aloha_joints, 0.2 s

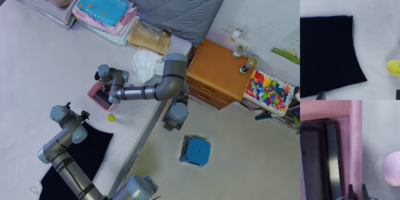R joints -71 -103 -111 -53 95 30, 539 -264 99, 1 10 -100, -18 -98 -10, 12. L joints -107 -99 -81 -92 90 -10, 487 51 313, -4 1 -100, -12 -99 0, 87. Camera 46 -6 1445, 13 -24 -96, -88 -48 0
[-1.865, -1.732, -1.409, -1.614, 1.564, -0.183, 1.00, -1.233, -1.798, -1.937, -0.933, 1.663, 0.522, 0.14]

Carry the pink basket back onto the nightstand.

[-1.865, -1.732, -1.409, -1.614, 1.564, -0.183, 1.00, -1.280, -1.622, -1.971, -1.053, 1.672, 0.598, 0.00]
